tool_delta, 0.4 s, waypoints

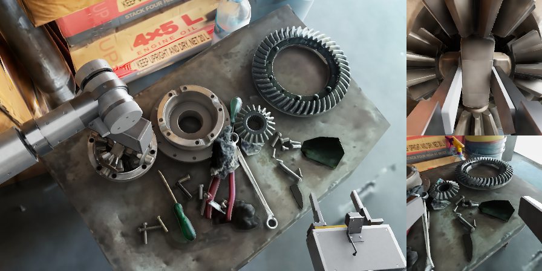R 311 759 142, -8 37 93, 100 3 7, 80. L -135 827 277, -1 100 -1, 90 0 -43, 23. Camera 938, 6 94 34, 100 -6 0

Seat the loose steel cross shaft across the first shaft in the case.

R500500500500500500499 L500500503500500500477
